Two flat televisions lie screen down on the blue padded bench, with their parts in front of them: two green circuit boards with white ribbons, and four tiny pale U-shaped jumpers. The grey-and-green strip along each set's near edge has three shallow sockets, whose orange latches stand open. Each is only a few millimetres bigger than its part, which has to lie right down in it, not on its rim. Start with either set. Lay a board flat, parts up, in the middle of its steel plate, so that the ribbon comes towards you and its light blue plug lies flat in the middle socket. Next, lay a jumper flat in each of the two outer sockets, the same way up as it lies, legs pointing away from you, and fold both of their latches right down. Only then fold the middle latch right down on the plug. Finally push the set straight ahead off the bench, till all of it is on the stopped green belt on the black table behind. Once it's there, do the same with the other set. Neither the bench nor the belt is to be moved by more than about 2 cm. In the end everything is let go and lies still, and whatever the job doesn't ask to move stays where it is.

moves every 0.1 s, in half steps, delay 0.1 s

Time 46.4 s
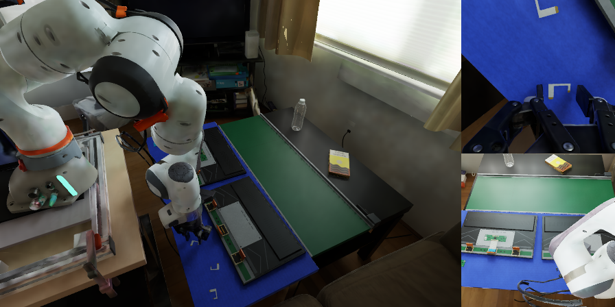C542 R466708364500600500596500473046e461543356

hold
hold
hold
hold
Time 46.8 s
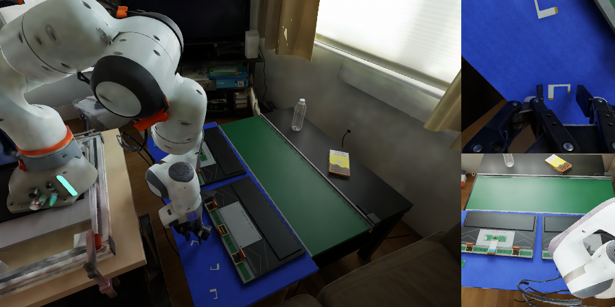C542 R466708364500600500596500472046e461543356

hold
R498502500
R499502496502496500500
R501504494
R501504494502494500500
R501506494500494500500
R501506496500492500500
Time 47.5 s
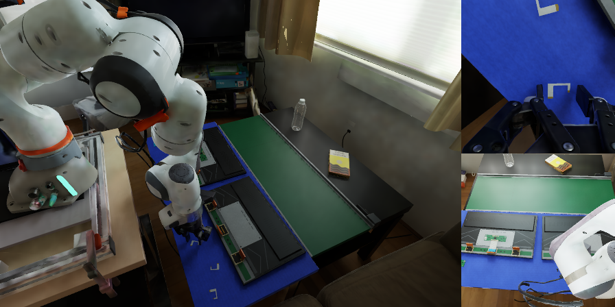C542 R466708363500600500597500474046e461543356

R500506498500494500500
R500508498500494500500
R500506498
R500504498
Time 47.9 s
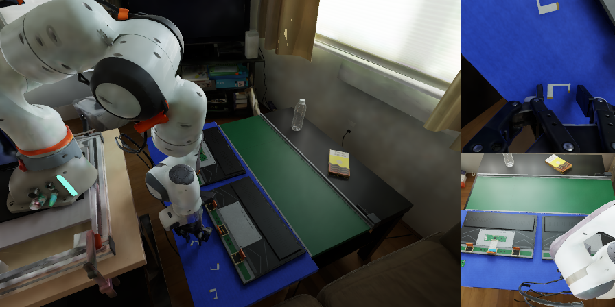C542 R466709363500600500597500475046e461544356

hold
R500502498
hold
hold
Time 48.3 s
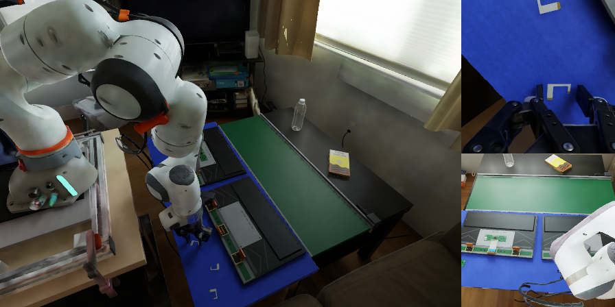C542 R466710363500600500597500476046e461544356

hold
R498502500
hold
R498504500e502500509
